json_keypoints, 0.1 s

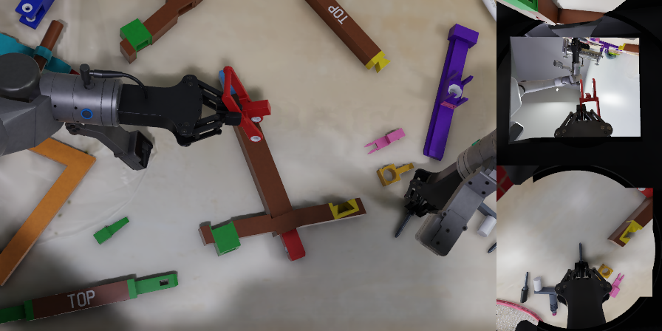R 332 -223 16, -20 13 -97, 55 84 0, 14. L 404 93 190, -5 -100 8, 96 -7 -28, 5. Camera 178 198 848, 24 -18 -96, 1 -98 18
{"right": {"points": [356.0, -239.0, 132.7, 322.9, -237.8, 16.1, 341.8, -209.0, 16.1]}, "left": {"points": [409.7, 212.9, 180.8, 415.8, 92.6, 186.5, 392.0, 94.3, 193.5]}}

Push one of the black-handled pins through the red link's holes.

{"right": {"points": [356.0, -239.0, 132.7, 326.4, -232.4, 16.1, 338.3, -214.4, 16.1]}, "left": {"points": [407.5, 199.3, 190.2, 396.4, 79.4, 188.9, 377.0, 82.8, 192.7]}}
